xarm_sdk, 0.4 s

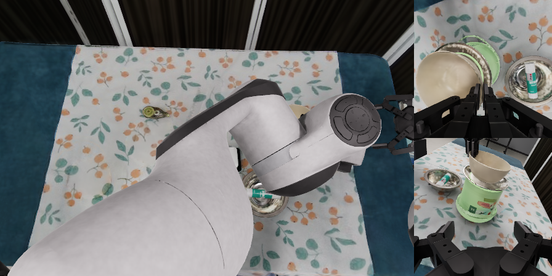R 568 -424 152, 2 89 -46, 95 13 30, 85. L 495 -211 186, 24 -5 -97, -94 22 -24, 5. Camera 257 -8 834, 36 0 -93, 4 -100 1
right.set_servo_cartesian([568.2, -423.7, 151.9, 147.4, -56.6, 126.1])
right.set_gripper_position(849)
left.set_servo_cartesian([494.9, -210.7, 185.6, -166.0, 0.1, -103.1])
left.set_gripper_position(49)

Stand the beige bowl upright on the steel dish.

right.set_servo_cartesian([568.2, -423.8, 151.8, 147.3, -56.6, 126.2])
right.set_gripper_position(850)
left.set_servo_cartesian([495.6, -213.8, 185.2, -165.9, 0.0, -102.7])
left.set_gripper_position(0)
